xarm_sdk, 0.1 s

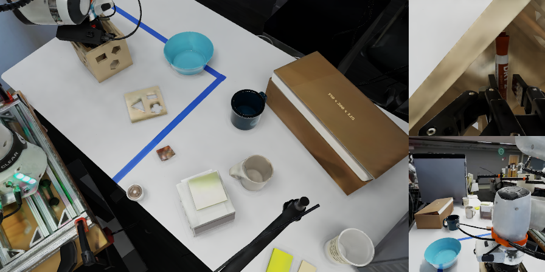R 386 263 47, 0 0 -100, -69 72 0, 26. Camera 219 -544 842, 28 36 -89, 79 -61 0
arm.set_servo_cartesian([386.2, 262.6, 47.3, -179.8, -0.1, -136.1])
arm.set_gripper_position(252)

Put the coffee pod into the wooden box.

arm.set_servo_cartesian([385.9, 261.4, 49.4, -179.6, -0.1, -136.0])
arm.set_gripper_position(312)
